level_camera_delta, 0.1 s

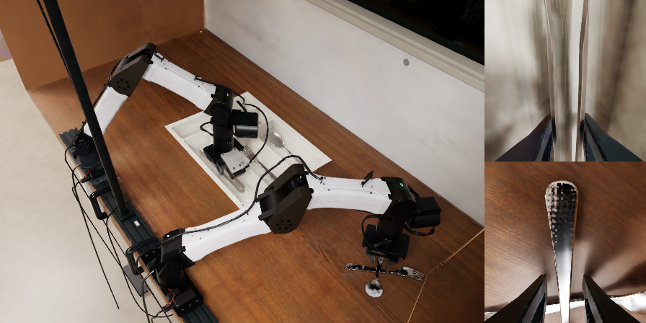R 335 973 641, 5 100 0, 92 -4 -40, 30. L -68 964 960, -2 100 1, -82 -1 -57, 24. Camera 987, -1 70 72, 100 1 0

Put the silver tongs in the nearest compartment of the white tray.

R500502500500500500491 L500500500500500500515
